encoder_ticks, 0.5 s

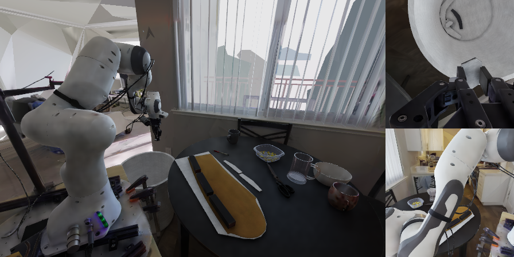R joints 40 43 10 -102 -11 144 57, 420 494 108, 0 -1 -100, 0 100 -1, 24. Camera 57 -507 627, 52 76 -39, 83 -56 0
2506,2534,2162,883,1925,3685,2699,24

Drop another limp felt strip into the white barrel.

2357,2485,2185,778,1893,3738,2422,77
